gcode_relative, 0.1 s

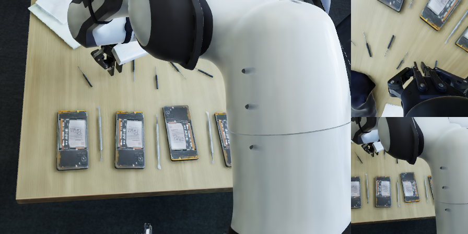R 649 154 30, 0 0 -100, -50 86 0, 20. Camera -32 211 850, 53 -21 -82, -9 -98 19

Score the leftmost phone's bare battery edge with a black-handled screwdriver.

G91 G1 X-0.6 Y1.2 Z5.5 A0.0 B0.0 C0.0 S20.4
